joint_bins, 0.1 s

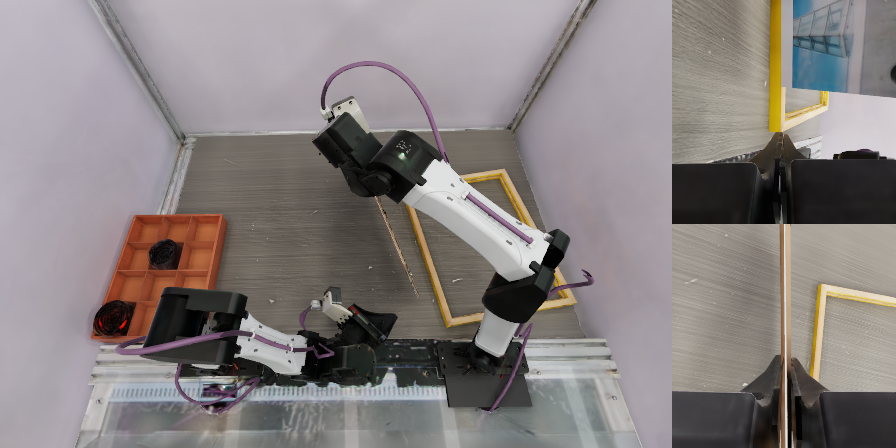R joints 54 104 120 -68 39 17, 319 -34 320, 79 2 -62, 25 -92 30, 5. L joints -96 98 33 32 -54 -103, 81 -90 89, 76 -56 -32, 10 -39 91, 0. Camera -115 14 859, 50 2 -87, 0 -100 -2

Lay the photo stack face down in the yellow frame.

128 128 128 128 128 128 0 128 128 128 128 128 128 0
